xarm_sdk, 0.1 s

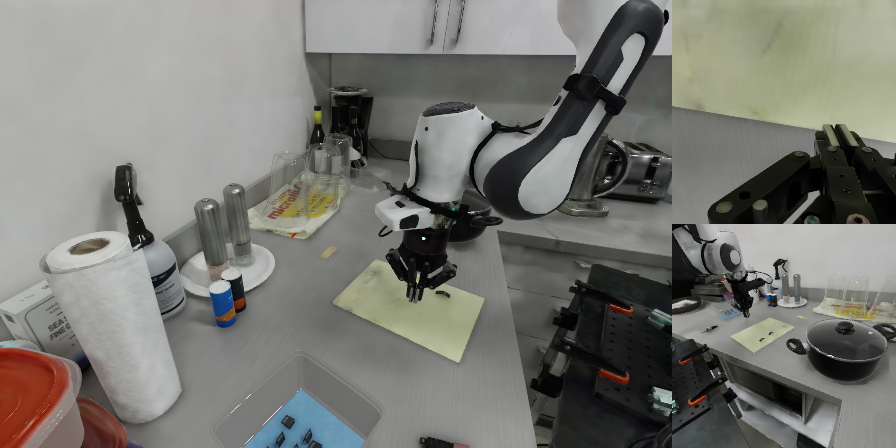R 446 177 87, 2 0 -100, -97 -25 -2, 6. Camera 259 645 495, 56 -69 -47, -77 -63 1
arm.set_servo_cartesian([446.2, 176.9, 87.2, -178.8, -0.2, -75.8])
arm.set_gripper_position(54)

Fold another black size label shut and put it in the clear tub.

arm.set_servo_cartesian([445.6, 225.4, 96.1, -180.0, -0.2, -76.4])
arm.set_gripper_position(0)
